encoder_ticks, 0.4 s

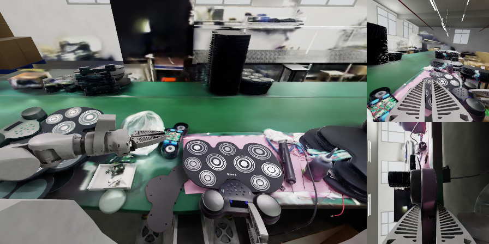R joints -147 -29 -33 -121 108 45 38, -5 -203 17, 98 -9 -18, -18 1 -98, 34. L joints -15 88 148 -109 -69 -35 -40, 179 106 194, 34 -93 -14, -93 -36 10, 13. Base. Camera -235 26 558, 81 0 -59, 0 -100 1
371,1717,1677,668,3281,2558,2486,34,1872,3053,3735,803,1263,1648,1598,13,0,0,2048

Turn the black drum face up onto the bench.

380,1724,1676,685,3285,2554,2491,0,1872,3053,3735,803,1263,1648,1598,14,0,0,2048
